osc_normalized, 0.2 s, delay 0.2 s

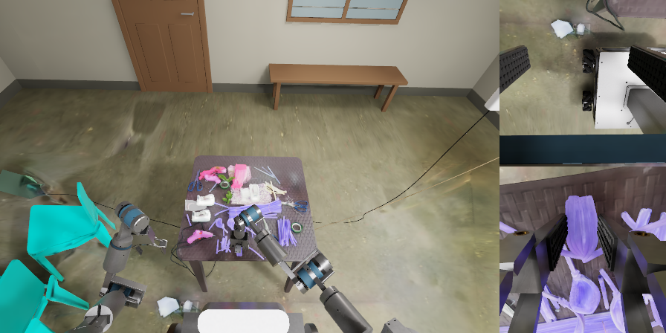R 498 24 23, 12 1 -99, 12 99 2, 30. L 412 396 181, 0 -2 -100, 1 -100 2, 93. Camera -52 4 1290, 66 -2 -75, 0 -100 2

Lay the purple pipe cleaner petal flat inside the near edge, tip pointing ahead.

[0.000, 0.000, 0.000, -0.002, -0.004, -0.002, 0.41, 0.000, 0.000, 0.000, 0.000, 0.000, 0.000, -1.00]
